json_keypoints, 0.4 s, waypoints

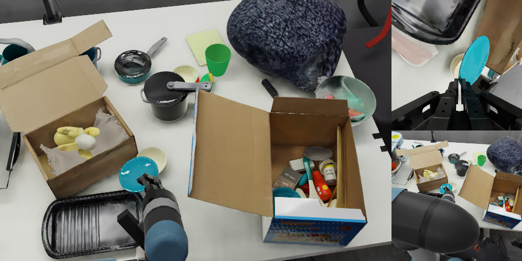R 471 104 106, 76 6 -65, 53 52 67, 4. Camera 3 67 1052, 54 -7 -84, -12 -99 0
{"arm": {"points": [379.6, 96.8, 183.6, 464.4, 97.8, 97.9, 477.2, 110.4, 114.1]}}

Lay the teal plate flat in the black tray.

{"arm": {"points": [383.7, 117.5, 201.9, 470.4, 135.9, 120.3, 478.1, 148.5, 133.8]}}
